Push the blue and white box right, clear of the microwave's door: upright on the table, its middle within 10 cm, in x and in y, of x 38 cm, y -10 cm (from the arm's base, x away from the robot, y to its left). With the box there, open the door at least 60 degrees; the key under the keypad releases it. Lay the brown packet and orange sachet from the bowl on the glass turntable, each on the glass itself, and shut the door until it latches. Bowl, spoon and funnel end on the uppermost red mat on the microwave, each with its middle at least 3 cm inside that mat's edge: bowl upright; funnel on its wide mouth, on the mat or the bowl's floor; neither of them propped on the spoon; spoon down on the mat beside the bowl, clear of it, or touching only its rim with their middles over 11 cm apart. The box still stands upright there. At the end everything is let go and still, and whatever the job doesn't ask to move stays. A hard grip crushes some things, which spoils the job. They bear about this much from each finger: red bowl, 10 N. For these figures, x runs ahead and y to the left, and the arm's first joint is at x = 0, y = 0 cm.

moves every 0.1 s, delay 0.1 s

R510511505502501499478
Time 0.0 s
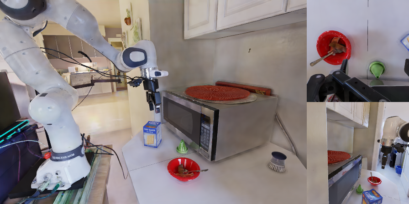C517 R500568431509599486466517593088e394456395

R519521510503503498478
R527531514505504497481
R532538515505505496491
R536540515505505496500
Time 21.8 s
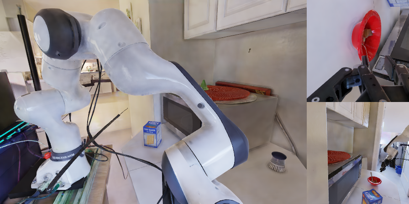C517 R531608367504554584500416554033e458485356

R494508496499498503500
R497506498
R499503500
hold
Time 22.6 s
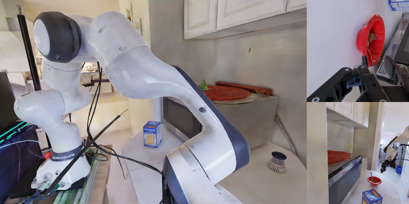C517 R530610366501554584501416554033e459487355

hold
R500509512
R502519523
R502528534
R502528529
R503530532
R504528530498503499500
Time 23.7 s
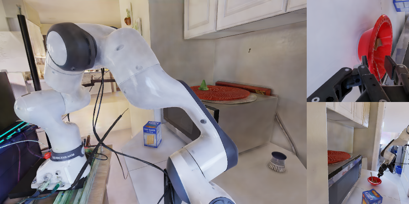C517 R530621381498553585502415553033e464491356

R502516516498502497500
R501513512498502497500
R501513510498502497500
R501513510498502496500
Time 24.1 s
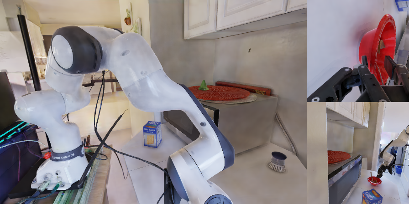C517 R531624385498553585503415553033e465493357

R501514510498502496500
R501514511498502497500
R500513509498502497500
R500511507498502497500
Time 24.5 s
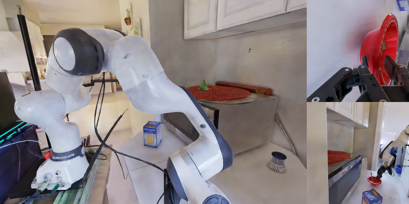C517 R531626387499553585502415553033e466494357

R500509505498502497500
R501508504498502497500
R501507504497502497500
R499506503498501498486
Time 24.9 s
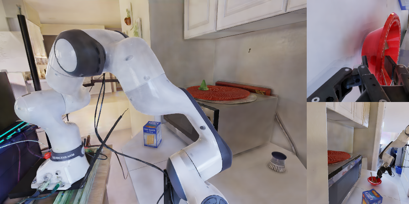C517 R531627388500553585502415553033e466494357

R498504502498500499486
R498501500499500499488
R499499499
R499498498
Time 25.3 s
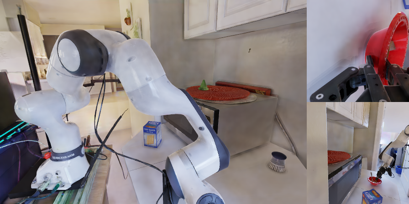C517 R531629389501554584501416554018e467494358

R499498498
R499497499
R499497500
R499497500
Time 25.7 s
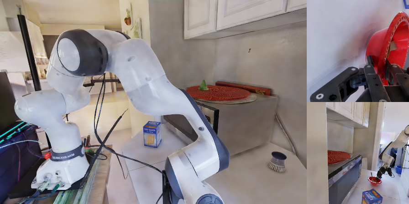C517 R531629389502554584501416554018e467494358

hold
hold
hold
hold
